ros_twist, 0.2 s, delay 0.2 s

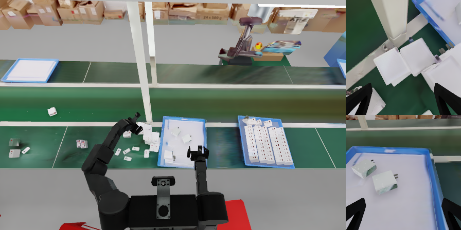R 447 -223 116, 94 0 -33, 0 -100 -2, 99. L 606 199 147, 43 -39 -81, -67 -74 1, 81. Camera -116 -16 1338, 57 -3 -82, -2 -100 2

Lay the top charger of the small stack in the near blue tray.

right_twist: {linear: {x: 0.000, y: 0.000, z: 0.000}, angular: {x: 0.00, y: 0.00, z: 0.00}}
right_gripper: {position: 0.099}
left_twist: {linear: {x: 0.002, y: 0.107, z: -0.021}, angular: {x: -0.02, y: 0.00, z: -0.08}}
left_gripper: {position: 0.082}
